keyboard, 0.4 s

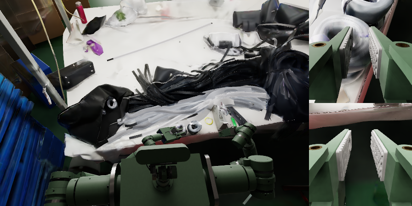R 430 1139 476, -3 96 29, 100 2 5, 24. L 179 1208 534, 69 59 41, 50 2 -86, 18. Camera 1277, -1 84 54, 100 1 0

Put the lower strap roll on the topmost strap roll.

L> z24
